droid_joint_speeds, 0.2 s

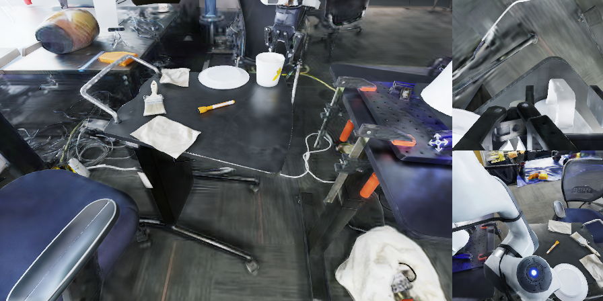R joints -47 30 2 -135 -2 166 -100, 350 -348 65, 0 -1 -100, -83 56 -1, 55. Camera 438 463 377, 10 -71 -70, -99 -13 -1

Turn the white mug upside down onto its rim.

[-0.66, 0.07, 0.52, 0.08, 0.27, -0.12, -0.49, 0.32]
